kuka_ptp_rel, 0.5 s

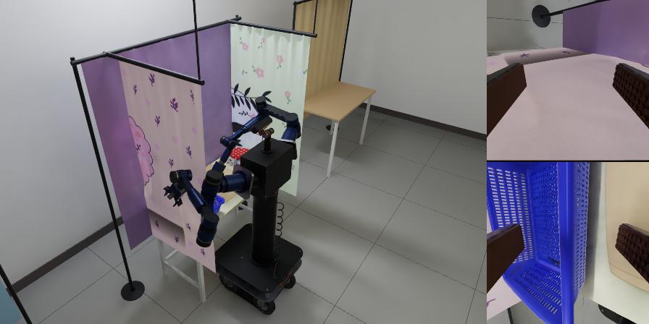R joints -4 67 -88 89 31 83, 371 78 127, 14 63 -76, -2 -77 -64, 75. L joints -11 -57 -153 86 -62 64, 331 450 260, 58 -1 -82, 82 2 58, 75. Camera -1039 1511 1625, 51 -66 -55, -79 -61 0

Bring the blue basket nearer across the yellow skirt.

R: PTP_REL {A1 -3.07, A2 7.37, A3 7.74, A4 -0.62, A5 -1.24, A6 -2.46}
